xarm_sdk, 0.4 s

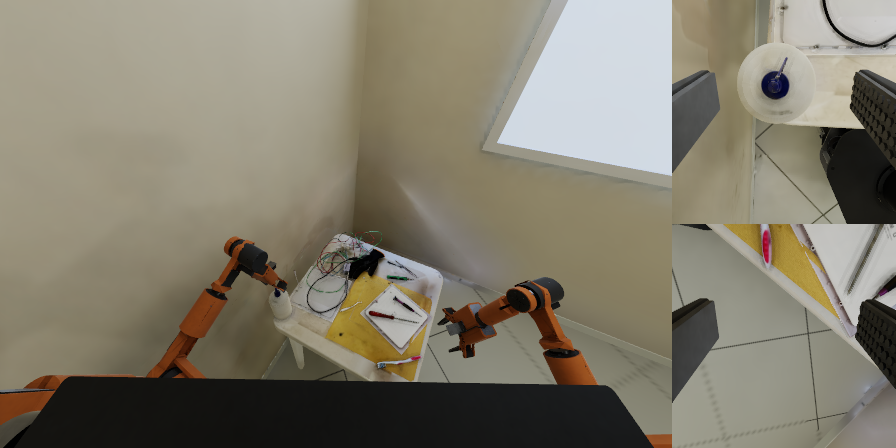R 332 -346 203, 12 12 -99, 97 18 14, 70. L 500 233 214, 22 -9 -97, -39 -92 0, 68. Base. Camera 56 -2 974, 72 1 -70, 2 -100 -1
right.set_servo_cartesian([331.8, -346.3, 203.5, 172.2, -5.3, 101.2])
right.set_gripper_position(825)
left.set_servo_cartesian([499.8, 233.1, 214.4, -179.9, -14.1, -23.0])
left.set_gripper_position(795)
base.move(0.0, 0.0, 0.0)

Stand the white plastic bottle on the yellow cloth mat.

right.set_servo_cartesian([331.9, -346.4, 203.6, 172.2, -5.3, 101.2])
right.set_gripper_position(849)
left.set_servo_cartesian([500.7, 240.2, 198.0, -179.9, -14.1, -22.8])
left.set_gripper_position(644)
